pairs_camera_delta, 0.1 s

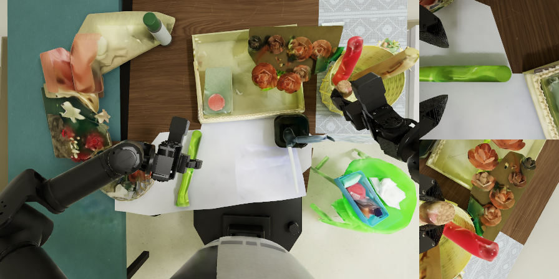R 386 -150 695, 2 -59 81, 81 -46 -35, 31. L -83 69 863, 15 3 99, 96 25 -15, 75. Camera 934, -15 -2 -99

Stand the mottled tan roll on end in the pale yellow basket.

R: position x=+0 y=+2 z=+5 rotation rx=-0.1 ry=+0.4 rz=-0.5 grip=-4 | L: grip=+1
